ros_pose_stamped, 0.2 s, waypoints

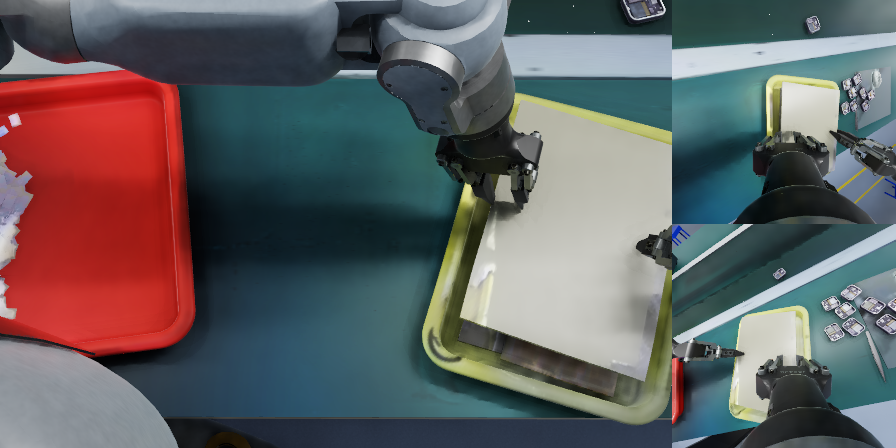R 425 -400 71, 32 29 -90, 5 -96 -29, 29. L 427 -250 70, 3 -36 -93, 5 -93 36, 27. Camera 75 -192 841, 33 11 -94, 34 -94 1
right_pose: {position: {x: 0.4252, y: -0.4003, z: 0.0713}, orientation: {x: -0.975, y: 0.002, z: -0.165, w: 0.148}}
right_gripper: {position: 0.0293}
left_pose: {position: {x: 0.4273, y: -0.2499, z: 0.0700}, orientation: {x: 0.983, y: 0.028, z: 0.008, w: 0.181}}
left_gripper: {position: 0.0274}

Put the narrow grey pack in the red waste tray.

right_pose: {position: {x: 0.4243, y: -0.3917, z: 0.0735}, orientation: {x: -0.973, y: -0.001, z: -0.167, w: 0.159}}
right_gripper: {position: 0.0292}
left_pose: {position: {x: 0.4232, y: -0.2569, z: 0.0747}, orientation: {x: 0.982, y: 0.023, z: 0.007, w: 0.189}}
left_gripper: {position: 0.0256}
